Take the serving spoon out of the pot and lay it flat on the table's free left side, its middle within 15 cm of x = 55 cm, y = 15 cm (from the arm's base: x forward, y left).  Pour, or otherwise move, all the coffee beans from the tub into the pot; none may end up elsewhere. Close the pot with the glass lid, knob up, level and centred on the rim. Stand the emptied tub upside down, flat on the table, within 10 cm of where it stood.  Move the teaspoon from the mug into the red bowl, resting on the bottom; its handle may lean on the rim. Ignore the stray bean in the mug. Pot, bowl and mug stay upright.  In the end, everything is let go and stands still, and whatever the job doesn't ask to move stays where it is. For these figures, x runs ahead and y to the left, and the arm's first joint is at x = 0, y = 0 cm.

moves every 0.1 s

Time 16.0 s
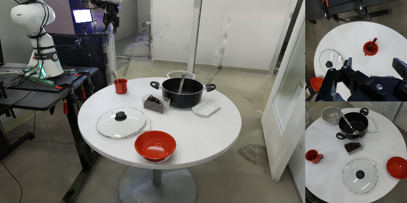C529 R437544541486597478532526591085e336434536

R500515500502503499500
R500530499505506498500
R500530500505506498500
R500537499506509499500
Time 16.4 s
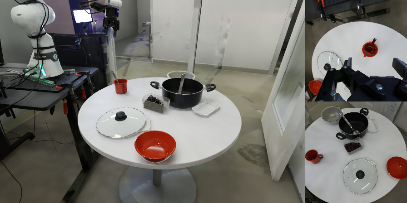C529 R436550541487597480536523590085e338434535

R502540500507510498500
R502544501508511498500
R502548501509512498500
R502550501509513498500
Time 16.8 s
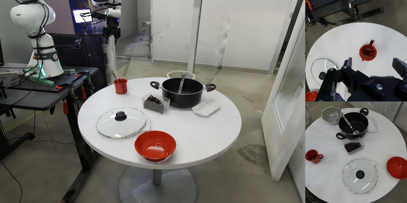C529 R436563541487598488544517588085e345434534

R502549501509513498500
R502549501509513498460
R502548501509512498460
R502544501509511498460
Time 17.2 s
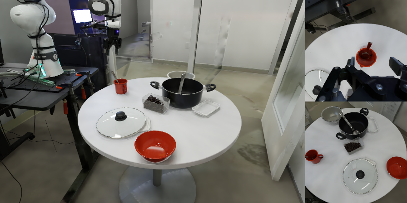C529 R436577540488599497554509584069e354435531

R503535501507509499466
R503529500506508499475
R504524501505507499484
R503521501504507499493
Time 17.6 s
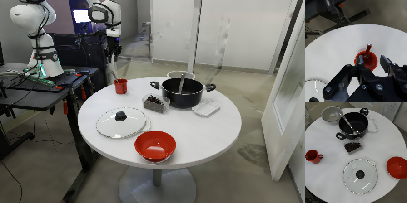C529 R436587540488599503560504580040e363437528

R502518501504506499500
R502515500503505499500
R502512500503505499500
R503511500503504499500
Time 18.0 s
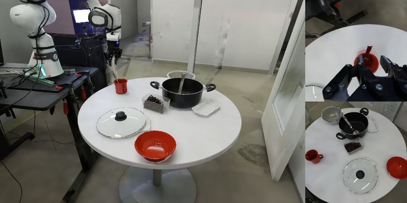C529 R436591541488599506563503578040e367439527

R503510500503504499500
R502510499502504499500
R502508499502503499500
R502506499502503499500
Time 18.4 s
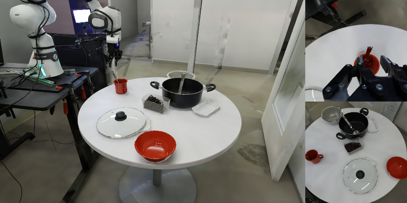C529 R436594541488599508564501577040e369440526

R502503500
R503501500
R503500499
R503500499
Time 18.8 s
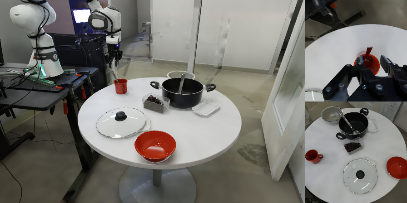C529 R436594541489599509566501575040e370440526

R502500499
hold
hold
hold
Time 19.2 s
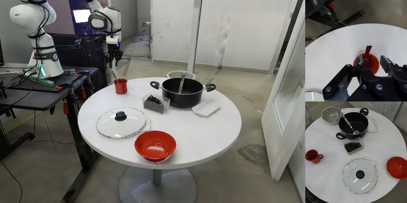C529 R437594540489599510566500575040e370440526

hold
hold
hold
hold
R499515502
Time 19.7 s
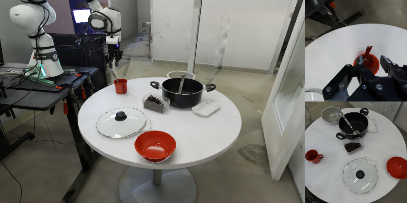C529 R437594540489599510566500575040e371441525

R498530504
R497533505
R496541506
R497545507
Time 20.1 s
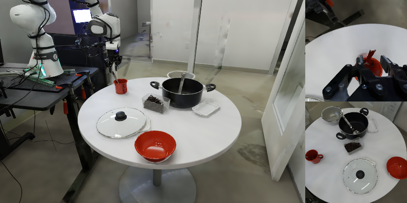C529 R435603541490599511566499575040e378444524

R499540507
R501527507
R504515505
R507505504
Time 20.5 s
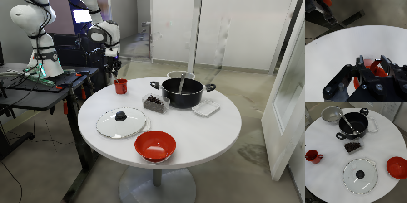C529 R433612542489599511566499575040e386449523

R507500503
R507499502
R505499502
R504500502498501500460
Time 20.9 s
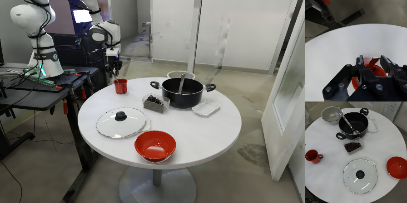C529 R435612542490599510566499575039e386449523

R502500501499501501460
R500501501499501501462
R499501500500500501471
R499501499500500501479
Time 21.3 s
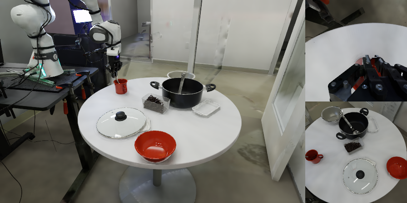C529 R435612543490599509566499575014e386449523

R499500499500500501486
R499500499500500501486
R498500499500500501486
hold
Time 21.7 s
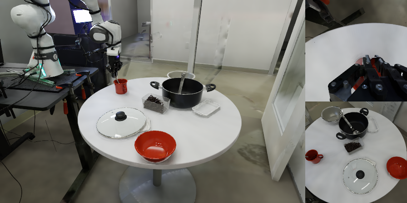C529 R435611543490599509566500575014e386449523

hold
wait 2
R495487503
R491473507
R486455511
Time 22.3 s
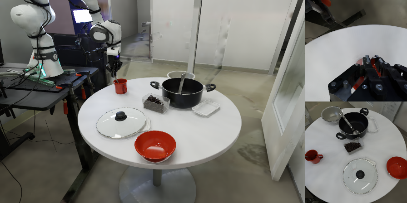C529 R434610544488599509566501575014e384448524

R484440514
R480426514
R477418512499499497490
R482426494498499496490
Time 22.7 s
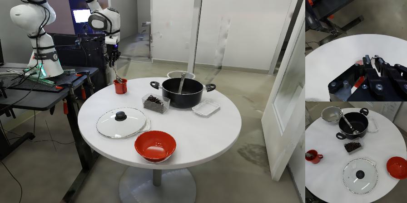C529 R431593549486598510567502574014e368440528

R489439478498499495490
R498462462498499494490
R504482454498499495490
R508496452499499496490
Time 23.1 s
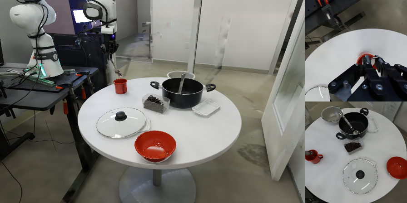C529 R432581540490599508567501574014e353435531

R506501464499499497490
R510503465499498497490
R514504465499498496490
R520504460498498495490
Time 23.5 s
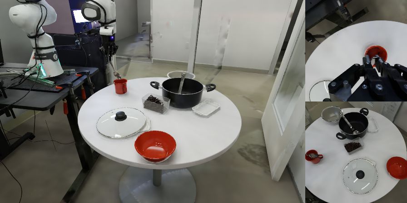C529 R433582528490599506567502574014e354435529

R519504468499498496490
R521505467499498496490
R523506465499498495490
R525506459499498495490
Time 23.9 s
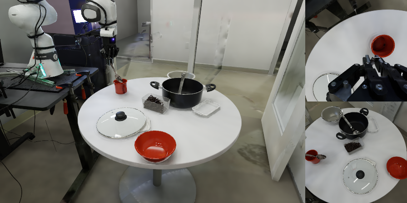C529 R436583518492600505568502574014e358436525

R521505468499498495490
R522505467499498495490
R523505465499497495490
R525505460499497495490
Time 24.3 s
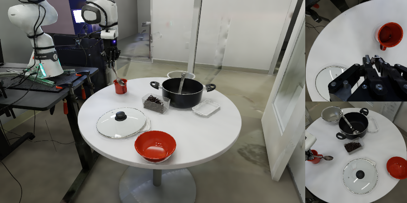C529 R440584507493600503568502574014e362437521

R522504468499497495490
R522505466499498495490
R524506465498498495490
R526506459498497495490
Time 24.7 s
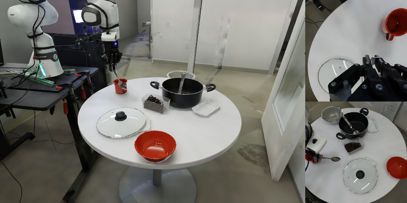C529 R444585496495600502568502574014e365439517

R522505468499497495490
R523505466499497495490
R524505464498497495490
R526505459498498494490
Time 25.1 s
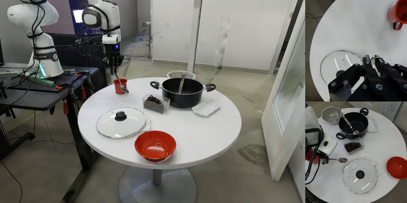C529 R448586485496600501568502574014e369441513

R523504468498498495490
R523504466498498495490
R525504463498497495490
R527504458498497494490
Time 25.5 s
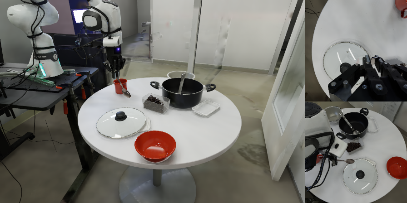C529 R452588475498600499568502573014e373444508

R524504466498497495490
R524505465498497495490
R525505463498497495490
R528504458498497494490
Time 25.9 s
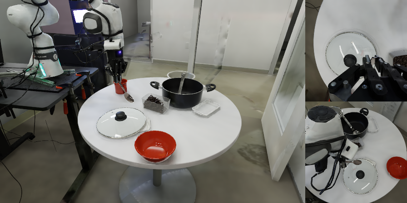C529 R456589464500600498568501574014e376447504

R524503466498497495490
R524504464498497495490
R525504463497497495490
R528504458497497495490
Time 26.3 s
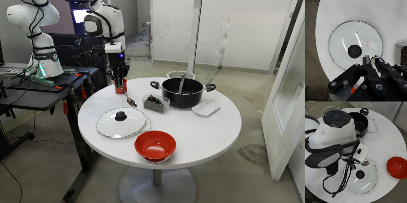C529 R460590453502600497568501574014e379451499

R524503467498498495490
R524504465498498495490
R525505462498497496490
R527505457497497495490
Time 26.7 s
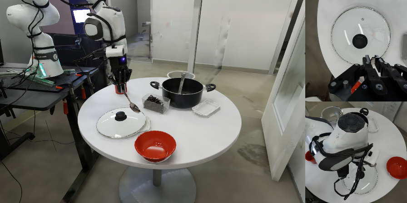C529 R464592442504600495568501574014e382455494

R523504466498497496490
R523508466498497496490
R524510464498497496490
R527512459498498496490
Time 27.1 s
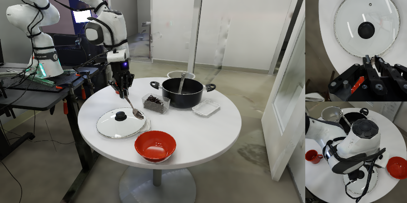C529 R467595432506600493567501574014e385461489

R523509467498498496490
R523513467498498496490
R524516466498497497490
R526519462498497496490
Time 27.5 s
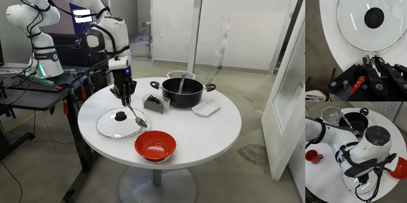C529 R471599422508599491568501574014e388468484

R523515469498497496490
R523518468498498496490
R524519467498498496490
R526521464498498496490
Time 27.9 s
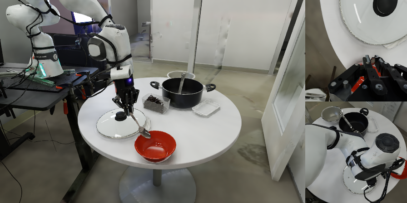C529 R474605413509599490568501574014e391476480

R522516472498497497490
R521518477499497497490
R520518482499497497490
R519517485499498497490
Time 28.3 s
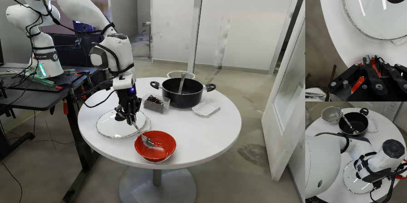C529 R477612406510599489567501574014e394485476

R518516487499498497490
R516513490499498497490
R515510492499498497490
R514507493499498498490
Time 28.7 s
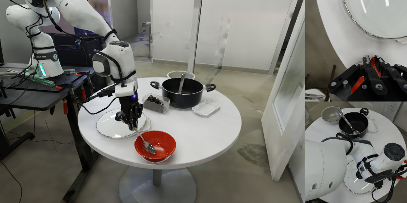C529 R479618405510599489567501574014e395491474

R513505493499498498490
R513504494499498498490
R512505495499498498490
R511504496499498498490
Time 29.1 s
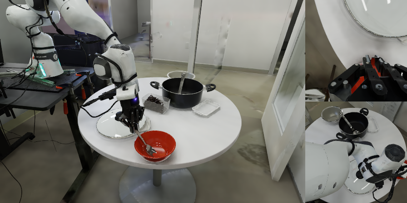C529 R480620403511599489568501574014e396494474

R510502497500498498490
R509501498500497498490
R508500499500497498490
R507500500
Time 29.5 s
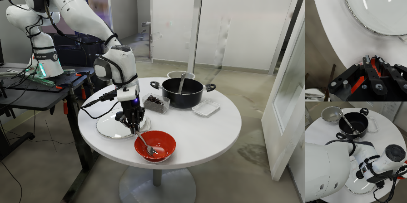C529 R480621403511599489567501574014e396495474

R507500500
R507499501
R506499501
R506499501
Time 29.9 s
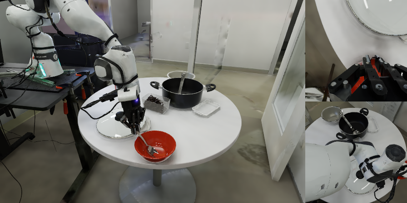C529 R481621403512599489566501575014e396495473

R505499501
R503499500
R502498500
R501498500
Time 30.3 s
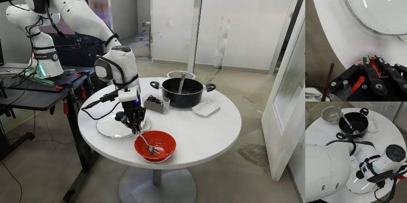C529 R482621403512599489565500576014e396496473

R501498500
R501498500
hold
hold
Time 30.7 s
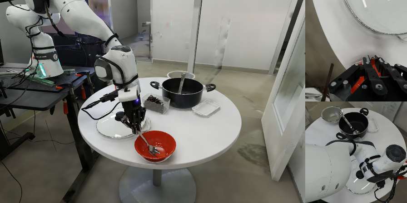C529 R482621403513599489566500575014e396496473

hold
hold
hold
hold
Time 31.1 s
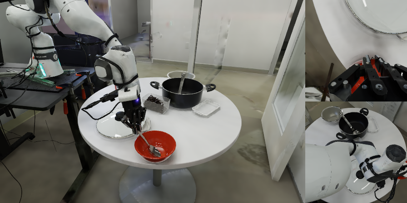C529 R482620403513599489566500575014e396496473

hold
hold
hold
hold
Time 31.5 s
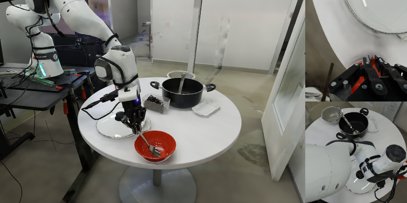C529 R482620403513599489566500575014e396496473

hold
hold
hold
hold
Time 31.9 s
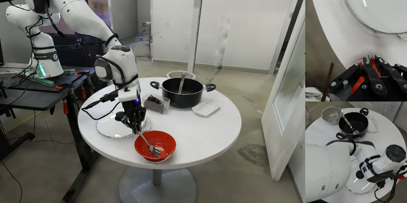C529 R482620403513599489566500575014e396496473

hold
hold
hold
hold
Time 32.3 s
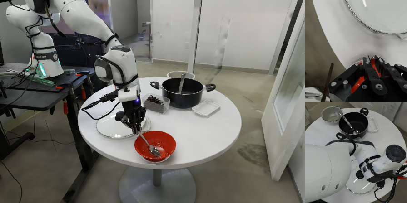C529 R482621403513599489566500575014e396496473

R499499500500500501518
R499499500500500501518
R500499500500500501518
R499499500500500501511
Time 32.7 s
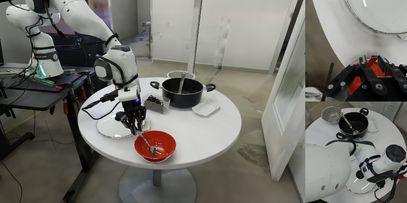C529 R482620403513598489566500575031e396496473

hold
hold
hold
hold
